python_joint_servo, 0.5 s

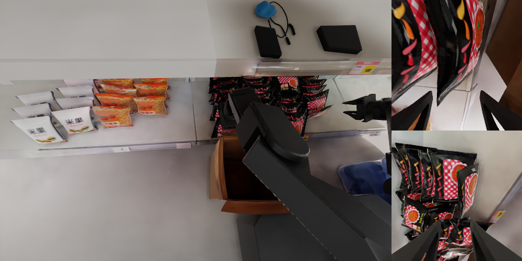R joints -33 1 4 -78 -47 -74 52, 556 -201 185, 51 15 -85, -81 -26 -53, 39. L joints 70 -28 -105 32 26 -57 -18, 550 354 117, 7 10 -99, -100 -6 -7, 63. Camera 245 573 820, 35 -13 -93, -10 -99 10
right.servo_j([-0.573, 0.013, 0.069, -1.368, -0.823, -1.284, 0.900])
right.gripper.move(0.039)
left.servo_j([1.226, -0.486, -1.838, 0.564, 0.459, -0.997, -0.319])
left.gripper.move(0.063)

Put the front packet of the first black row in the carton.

right.gripper.move(0.040)
left.servo_j([1.158, -0.383, -1.882, 0.389, 0.373, -0.971, -0.171])
